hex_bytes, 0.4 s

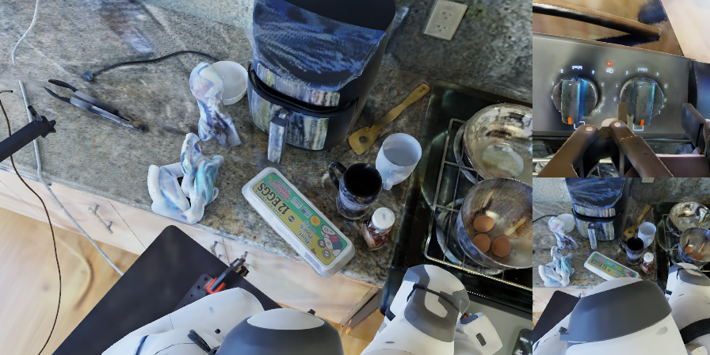R 333 1022 163, 13 89 44, -95 -1 31, 53. Camera 1040, 0 90 43, 100 0 0

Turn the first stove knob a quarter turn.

7FE7F9890800800800659
